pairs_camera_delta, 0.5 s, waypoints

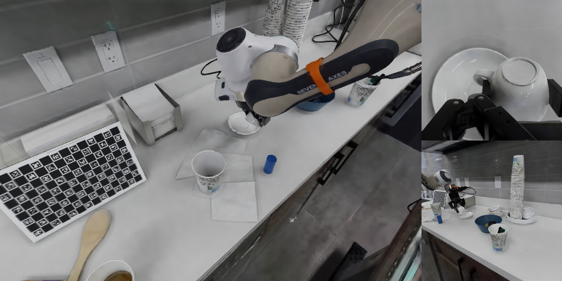R 155 -75 764, 33 41 85, 63 58 -52, 61. Camera 581, 1 -67 -74

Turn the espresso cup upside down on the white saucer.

position x=-29 y=-14 z=+21 rotation rx=+17.2 ry=+8.8 rz=-18.2 grip=-40
